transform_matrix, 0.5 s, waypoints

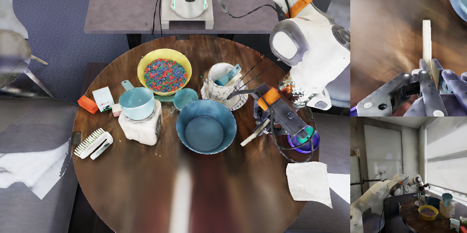R 773 188 39, 20 -28 -94, -81 -59 0, 13. Camera 1109 -60 798, -45 0 -89, -1 100 0
matrix: 0.557 -0.806 0.203 0.773 -0.754 -0.593 -0.283 0.188 0.348 0.005 -0.937 0.039; gripper: 0.013

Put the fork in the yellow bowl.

matrix: 0.473 -0.868 0.153 0.714 -0.825 -0.497 -0.267 0.190 0.308 0.000 -0.951 0.156; gripper: 0.000
